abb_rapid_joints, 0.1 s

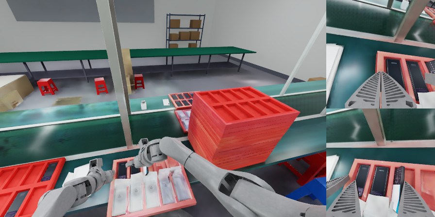R joints -46 -2 -47 -74 61 -49 -34, 370 166 84, 38 38 -84, 37 -90 -24, 120. L joints 91 21 -4 -102 -43 39 12, 343 314 43, 66 -5 -75, 18 -96 22, 0. Base. Camera -113 25 806, 83 -2 -55, -1 -100 1
T_ROB_R: MoveAbsJ [-45.8,-1.7,-47.3,-74.0,60.9,-49.5,-34.2], vmax, fine, tool0;
T_ROB_R: g_MoveTo 120.0;
T_ROB_L: MoveAbsJ [91.0,21.1,-4.0,-102.3,-43.4,39.2,12.1], vmax, fine, tool0;
T_ROB_L: g_MoveTo 0.0;
Set_base [0.0,0.0,0.0];

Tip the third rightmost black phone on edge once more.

T_ROB_R: MoveAbsJ [-45.8,-1.2,-47.3,-74.1,61.1,-49.5,-34.5], vmax, fine, tool0;
T_ROB_R: g_MoveTo 119.8;
T_ROB_L: MoveAbsJ [90.7,21.3,-3.8,-101.8,-43.7,41.0,12.8], vmax, fine, tool0;
